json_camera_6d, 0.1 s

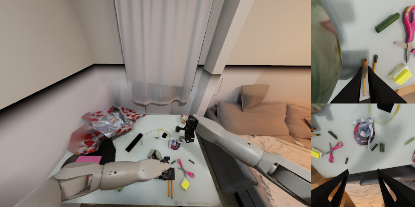R 257 281 748, 0 79 61, 24 -59 77, 72. L 94 530 670, 22 74 64, 97 -10 -22, 14. Base. Camera 843, 0 -79 -61
{"right": {"position": [0.257, 0.281, 0.748], "rotation": [-0.971, -0.143, 0.193, 0.241, -0.592, 0.769], "gripper": 0.072}, "left": {"position": [0.094, 0.530, 0.670], "rotation": [0.098, -0.669, 0.737, 0.971, -0.099, -0.218], "gripper": 0.014}, "base": [0.000, 0.000, 0.000]}

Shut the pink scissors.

{"right": {"position": [0.257, 0.281, 0.748], "rotation": [-0.971, -0.143, 0.194, 0.241, -0.591, 0.770], "gripper": 0.074}, "left": {"position": [0.093, 0.528, 0.669], "rotation": [0.102, -0.672, 0.733, 0.972, -0.089, -0.217], "gripper": 0.021}, "base": [0.000, 0.000, 0.000]}
